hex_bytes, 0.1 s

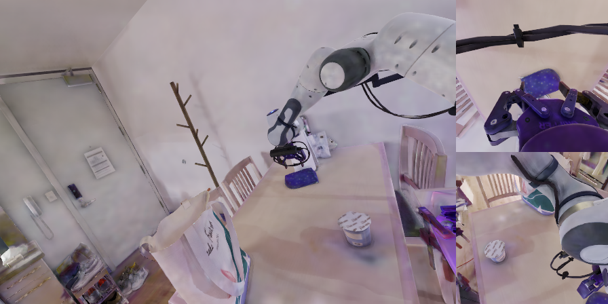R 213 466 1012, 9 99 15, -85 0 53, 86. Camera 620, -9 24 97, 93 37 0

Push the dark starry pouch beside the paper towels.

done
